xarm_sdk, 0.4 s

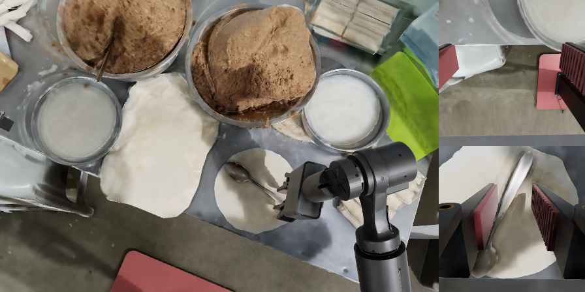R 459 -167 38, -2 9 -100, -99 -15 1, 32. L 379 452 162, 2 -3 -100, -1 -100 3, 86. Camera 332 -68 947, 21 8 -98, 37 -93 0
right.set_servo_cartesian([459.0, -166.7, 37.7, 179.4, 5.5, -81.7])
right.set_gripper_position(316)
left.set_servo_cartesian([379.1, 451.8, 161.9, 178.3, -1.1, -0.5])
left.set_gripper_position(850)

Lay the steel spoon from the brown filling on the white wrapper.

right.set_servo_cartesian([458.6, -199.1, 110.9, 179.1, 5.4, -81.7])
right.set_gripper_position(548)
